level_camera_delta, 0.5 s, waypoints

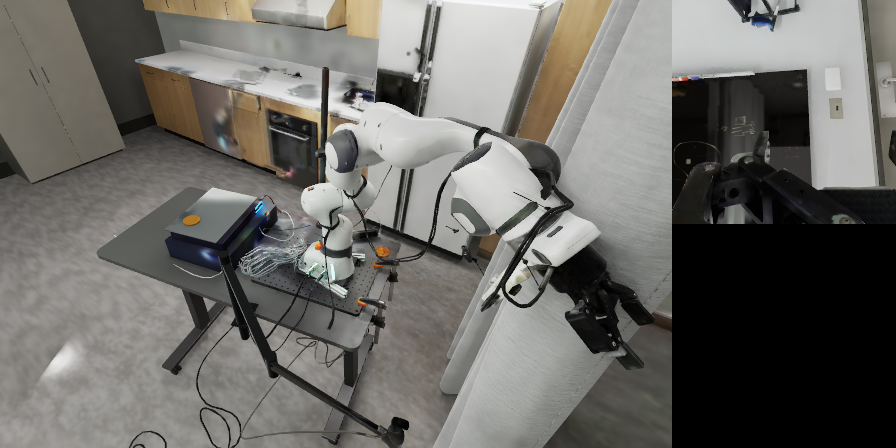R 414 419 273, 62 53 -58, 68 0 73, 87. Camera 1027, 0 61 79, 100 0 0

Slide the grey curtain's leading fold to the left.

R540500569501506502501
